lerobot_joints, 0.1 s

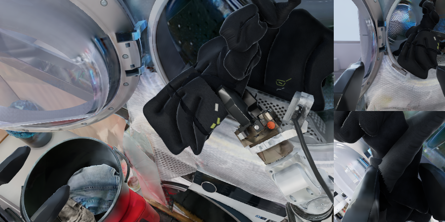R joints -36 -25 -7 -46 100 27 -54, 310 -70 83, 87 40 28, 49 -64 -60, 37. L joints 7 72 68 -17 -91 55 -40, 221 215 78, 69 -71 16, -72 -70 -1, 77. Camera 82 71 404, 53 -9 -84, -17 -98 0
{"right_j1.pos": -36.0, "right_j2.pos": -25.1, "right_j3.pos": -7.0, "right_j4.pos": -46.0, "right_j5.pos": 100.3, "right_j6.pos": 27.3, "right_j7.pos": -54.0, "right_grip.pos": 48, "left_j1.pos": 6.5, "left_j2.pos": 72.1, "left_j3.pos": 68.0, "left_j4.pos": -16.9, "left_j5.pos": -90.6, "left_j6.pos": 54.7, "left_j7.pos": -40.0, "left_grip.pos": 99}

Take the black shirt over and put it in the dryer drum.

{"right_j1.pos": -40.0, "right_j2.pos": -22.8, "right_j3.pos": -9.9, "right_j4.pos": -44.9, "right_j5.pos": 101.5, "right_j6.pos": 19.7, "right_j7.pos": -68.6, "right_grip.pos": 0, "left_j1.pos": 7.0, "left_j2.pos": 71.9, "left_j3.pos": 67.8, "left_j4.pos": -16.6, "left_j5.pos": -90.4, "left_j6.pos": 55.0, "left_j7.pos": -40.1, "left_grip.pos": 100}
